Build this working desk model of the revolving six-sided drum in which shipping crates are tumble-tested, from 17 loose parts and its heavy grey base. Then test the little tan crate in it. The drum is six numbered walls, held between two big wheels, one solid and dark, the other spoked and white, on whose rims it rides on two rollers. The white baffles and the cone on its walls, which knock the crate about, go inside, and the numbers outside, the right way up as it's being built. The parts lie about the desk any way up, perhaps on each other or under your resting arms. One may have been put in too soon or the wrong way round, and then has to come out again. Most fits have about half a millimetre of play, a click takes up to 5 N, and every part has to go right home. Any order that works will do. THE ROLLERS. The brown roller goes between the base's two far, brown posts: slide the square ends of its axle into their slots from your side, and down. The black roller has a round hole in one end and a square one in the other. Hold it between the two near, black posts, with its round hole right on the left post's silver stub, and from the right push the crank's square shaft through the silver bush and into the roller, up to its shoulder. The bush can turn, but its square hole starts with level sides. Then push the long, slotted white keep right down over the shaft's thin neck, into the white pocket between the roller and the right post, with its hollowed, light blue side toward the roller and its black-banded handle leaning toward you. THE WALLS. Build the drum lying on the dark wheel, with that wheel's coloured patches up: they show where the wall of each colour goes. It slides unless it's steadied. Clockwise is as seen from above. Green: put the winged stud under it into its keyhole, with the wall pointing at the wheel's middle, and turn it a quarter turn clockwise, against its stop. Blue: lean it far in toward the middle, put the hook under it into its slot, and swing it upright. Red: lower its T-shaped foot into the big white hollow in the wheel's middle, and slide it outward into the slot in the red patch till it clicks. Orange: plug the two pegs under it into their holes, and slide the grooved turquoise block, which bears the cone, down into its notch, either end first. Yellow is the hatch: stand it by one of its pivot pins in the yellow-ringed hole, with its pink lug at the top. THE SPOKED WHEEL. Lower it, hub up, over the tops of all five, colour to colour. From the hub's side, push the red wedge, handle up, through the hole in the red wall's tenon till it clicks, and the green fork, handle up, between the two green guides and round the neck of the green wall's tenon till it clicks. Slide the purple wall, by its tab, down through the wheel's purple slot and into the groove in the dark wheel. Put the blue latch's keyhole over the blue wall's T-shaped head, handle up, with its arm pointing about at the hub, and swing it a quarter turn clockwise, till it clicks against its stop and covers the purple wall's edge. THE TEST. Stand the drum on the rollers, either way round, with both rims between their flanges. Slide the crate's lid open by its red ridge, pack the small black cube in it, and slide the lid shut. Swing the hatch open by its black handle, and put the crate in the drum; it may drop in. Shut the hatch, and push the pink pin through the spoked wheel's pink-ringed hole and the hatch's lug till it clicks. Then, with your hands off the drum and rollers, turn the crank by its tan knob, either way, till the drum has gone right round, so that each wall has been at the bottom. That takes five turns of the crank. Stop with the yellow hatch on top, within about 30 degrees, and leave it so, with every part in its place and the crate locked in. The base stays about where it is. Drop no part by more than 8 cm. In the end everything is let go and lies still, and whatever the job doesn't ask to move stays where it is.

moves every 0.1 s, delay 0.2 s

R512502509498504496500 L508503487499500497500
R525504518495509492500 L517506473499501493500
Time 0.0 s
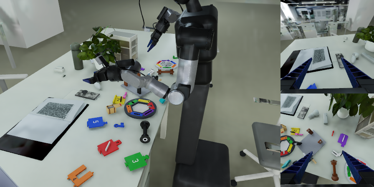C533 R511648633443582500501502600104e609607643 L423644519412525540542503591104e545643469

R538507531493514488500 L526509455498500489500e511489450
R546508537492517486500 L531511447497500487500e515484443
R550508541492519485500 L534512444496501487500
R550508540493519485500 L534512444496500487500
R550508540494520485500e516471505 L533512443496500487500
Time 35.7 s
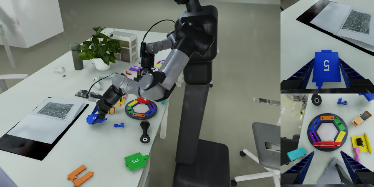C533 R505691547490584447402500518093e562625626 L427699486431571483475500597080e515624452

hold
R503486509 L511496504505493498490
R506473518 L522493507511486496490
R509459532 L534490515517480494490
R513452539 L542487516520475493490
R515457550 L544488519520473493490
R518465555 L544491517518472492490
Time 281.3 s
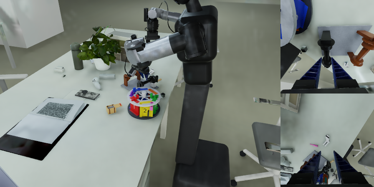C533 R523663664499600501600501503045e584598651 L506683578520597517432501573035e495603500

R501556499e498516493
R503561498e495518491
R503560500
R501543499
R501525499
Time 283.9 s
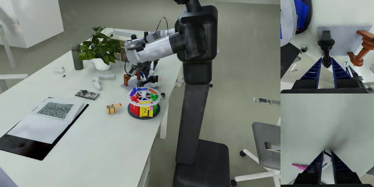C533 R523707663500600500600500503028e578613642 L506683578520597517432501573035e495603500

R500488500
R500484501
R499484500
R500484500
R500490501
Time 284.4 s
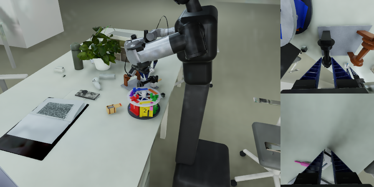C533 R523702663500600500600500503028e579612644 L506683578520597517432501573035e495603500

R500496501
hold
hold
hold
R500496493497508502490 L501488507503506501540
R500493487494516505490 L501475513506512502540
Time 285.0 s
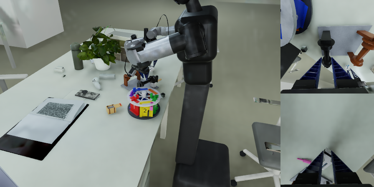C533 R523700663500600500600500504028e582611644 L506683578520597517432501573035e495602501

R501490481490524507490 L502460522509518503540
R500488476488530508490 L503452526511523503535
R500487474486531507490 L503448529512524504523
R501487473485530507490 L502449529511523504510
R500488473484530505490 L502449529511523505500
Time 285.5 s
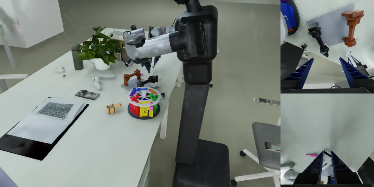C533 R523694652485598484591507458028e593612643 L508663588522594525461485591101e494595505

R501488473482529504490 L501449528512522505500
R499487473481528503490 L501463520509515504500
R501487474480528502490 L500478512505509502500
R500486473479527501490 L500491504502504501500
R501487474478527500490 L499497502
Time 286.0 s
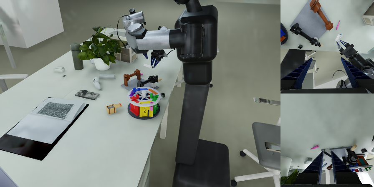C533 R523688638466588466555489417028e607616637 L509643599525591532494469595102e495586512

R500487474476526499490
R501487474475525498490 Le499493499
R500487474475523496490 Le498492499
R500487473474522495490 L498500499
R500486473473521495490
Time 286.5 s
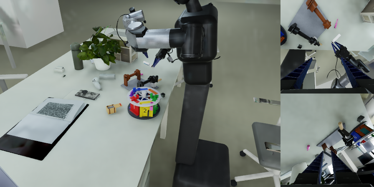C533 R523681624450571450512449415028e618621626 L509642600525591533494468595102e495584513

R501487473472520495490
R500487474471518494490
R500487474471517493490
R501487473470515492490
R501487472469513491490
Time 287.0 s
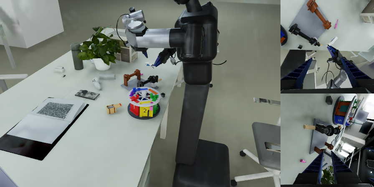C533 R523674611437548439479414453028e624625616 L509642600525591533494468594102e494583513

R501488472468511491490
R501488472468510491490 Le499493500
R502489472467508489490 Le499492500
R501488472467506489490
R501488472467505490490
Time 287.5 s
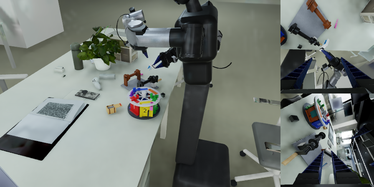C533 R524667597430522432458410514028e627627607 L509642600525591533494468594102e494582513

R502488472467504490490
R502493480476502492490
R501496487486500495490
R500498494494500498490
R500500497
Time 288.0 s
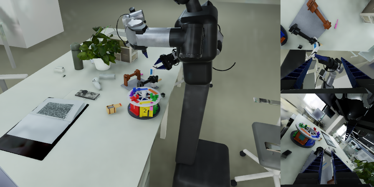C533 R524662586428501431448434554028e628628602 L509642600525591533494468595102e494582513

hold
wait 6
R500503501500499500490
R500507502500498500490
R500506502
R500507501
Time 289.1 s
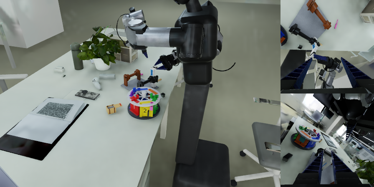C533 R524662586429499430447435554028e627629602 L509642600525591533494468594102e494581513

R500507500
R500507500
R500506500
R500505500
R499505500
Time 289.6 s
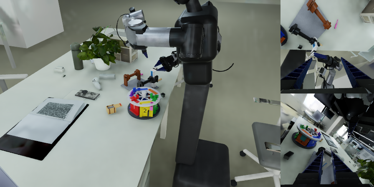C533 R524665586429500430447435554028e625630603 L509642600525591533494468594102e494581513

R499505500
R500503499
R500503499
R500504500
R500504500
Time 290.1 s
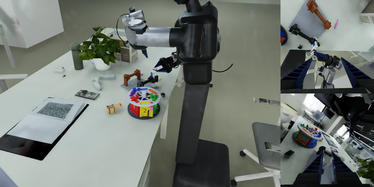C533 R524667586429500430447435554028e624630603 L509642600525591533494468594102e494581513

R499504500
R499504500
R500504500
R500504499
R500504499
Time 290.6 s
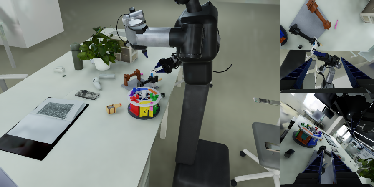C533 R524669586429500430447435554028e623631603 L509642600525591533494468594102e494581513

R500504500
R499503500
R499502501
hold
hold
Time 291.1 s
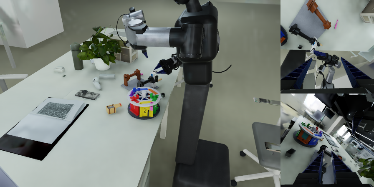C533 R525670586429499430447435554028e622632603 L509642600525591533494468594102e494581513

hold
R499504500
R499507500
R499508501
R499507501
R499506501
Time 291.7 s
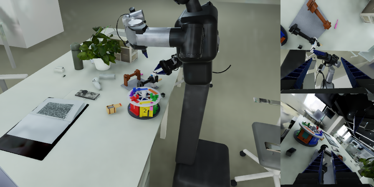C533 R525673586429500429447435554028e622632603 L509642600525591533494468594102e494581513

R499505501
R499504501
R499504501
R499504501
R499504501
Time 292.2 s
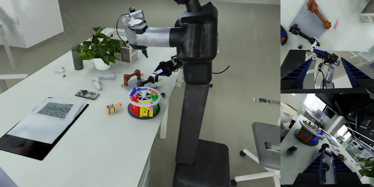C533 R525675586429500429447435554028e620633603 L509642600525591533494468594102e494581513

R499504501
R499504501
R499504501
R499504501
R499504501
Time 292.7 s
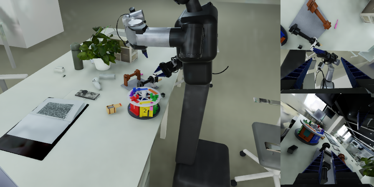C533 R525677586429500429447435554028e619634604 L509642600525591533494468594102e494581513

R499504501
R499504501
R499504501
R499503501
R499502501
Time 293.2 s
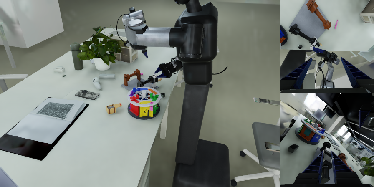C533 R525678586429499429447435554028e618634604 L509642600525591533494468594102e494581513

R499502501
R499502501
R499502501
R499502501
R499502501
R499502501
R499502501
R499502501
R499502501
R499502501
R499502501
R499502501501500499515 L499504485498496499460
R499502501501500499515 L498507469497491498460
R507501508500500500511 L497512451495487498460
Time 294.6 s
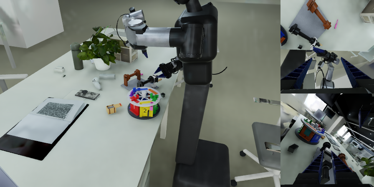C533 R524679586429500429447435554030e617634604 L509642598524591533491469595090e493582508

R515500515 L499514441495484497460
R515501517 L500516437495483497460
R512501513 L502517437494483496470
R507500506 L502516437494483496485
R503501503 L502516437495482497495
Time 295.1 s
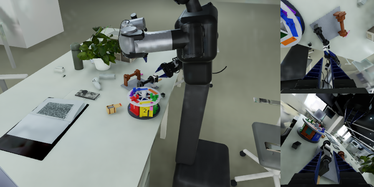C533 R529679591429499429447434554041e618633606 L507649569519593531461478590017e488583482

L503516437495482497500e512505438
L504516437495482496500e518503439
L503516438496481496500
L502516438496480497500
L503516438496480497500
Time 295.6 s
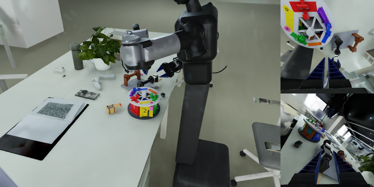C533 R530679591429500429447435554041e618633606 L506657537514595529432489572013e494582451

L503516438496480497500
L503518438496480497500
L504520438496479497500
L504527442496480496500
L504533445496482496500
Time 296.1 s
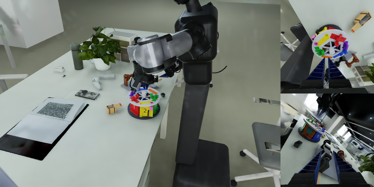C533 R530679592429500429447435554041e618633607 L506665506508596527409495542013e510573428

L504547463497486498500
L505557479498490498500
L509536501500496498500
L506513510
L503501511
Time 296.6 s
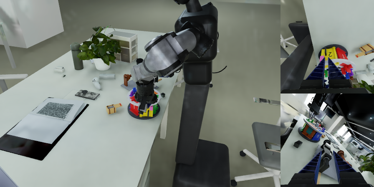C533 R530679592429500429447435554041e618633607 L508686491505597525402500522013e518573422

L501499505
hold
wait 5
L500507502500498500500
L501512504499496500500
L503514503499496499500
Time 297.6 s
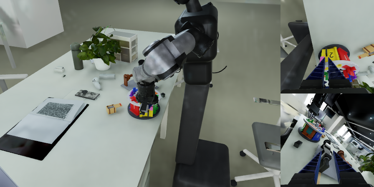C533 R530679592429500429447435554041e618633607 L508686494505597525402499522013e516578423

L504511502500497499500
L503509500
L503508501
L502509501
L502509501
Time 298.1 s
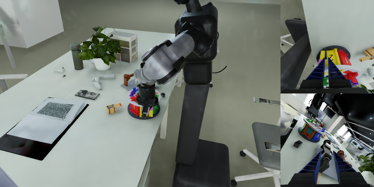C533 R530679592429500429447435554041e618633607 L509691496504597525402499517013e516583424

L502508500
L501505499500499500487
L501503498500499499487
L500501499500499500494
L500501499499499500494
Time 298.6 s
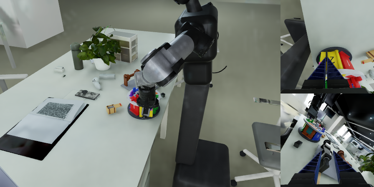C533 R530679592429500429447435554041e618633607 L510694496504597525401500517007e515585425

L500501499499500500494
hold
hold
hold
hold
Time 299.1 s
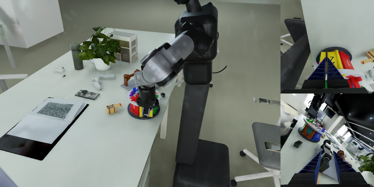C533 R530679592429500429447435554041e618633607 L510694496504597525401500516007e515585425

L498500497500508500494
L497500494500515500494
L495500493499517500494
L494500493499517500494
L494500494500517500494
L494500494500517500494
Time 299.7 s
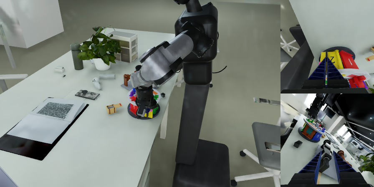C533 R530679592429500429447435554041e618633607 L508694494510597523408500540007e513584426

L493500494499518500494
L493500495499518500494
L493500495500517500494
L492500496500517500494
L492500496499517500494
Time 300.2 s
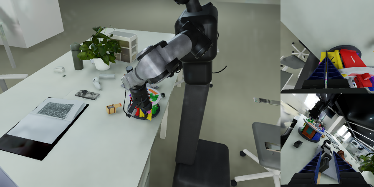C533 R530679592429500429447435554041e618633607 L505694491517597519427500568007e509584429

L492500497499517500494
L492500498499518500494
L491500498500518500494
L491500498500517500494
L492500499499517500494
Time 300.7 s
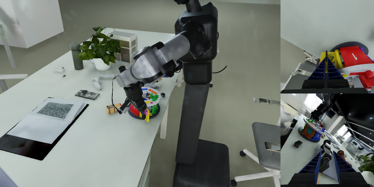C533 R530679592429500429447435554041e618633607 L501694490522597512453500588007e506587434

L492500499499518500494
L491500500499518500494
L491500500499517500494
L492500500500517500494
L495500500500510500494
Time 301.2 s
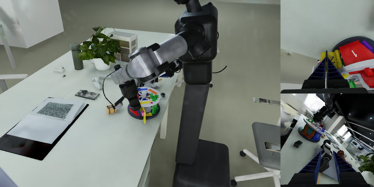C533 R530679592429500429447435554041e618633607 L497694490525597504484500599007e501589439

L495500500499510500494
L494500501499514500494
L495500501499511500494
L495500501499511500494
L494500501500514500494
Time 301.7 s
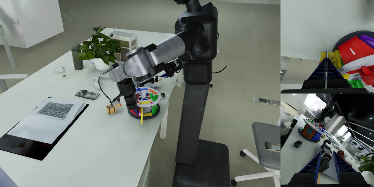C533 R530679592429500429447435554041e618633607 L494694491525597498506500600007e498591444

L495500501500510500494
L498500500499504500494
hold
hold
hold
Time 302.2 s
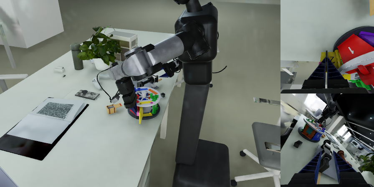C533 R530679592429500429447435554041e618633607 L493694492525597495520500598007e497592447

hold
L499500499500500500514
L500500499500500500507
hold
hold
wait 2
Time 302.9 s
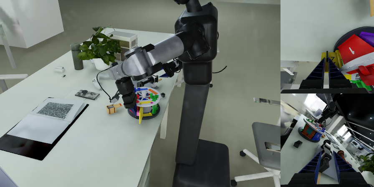C533 R530679592429500429447435554041e618633607 L492694491525597494520501598014e497591447

hold
L497488501
L494477502
L483462510500496503540
L478453515499492505540
L463467529499484509531
L452485538498478511512
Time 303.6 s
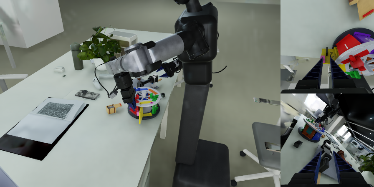C533 R530679592429500429447435554041e618633607 L488680494523597495513502599045e495587449

L450510540499477511500
L451527537500477511500
L456538533500478509500
L457541531500479508500
L470531520500485505500
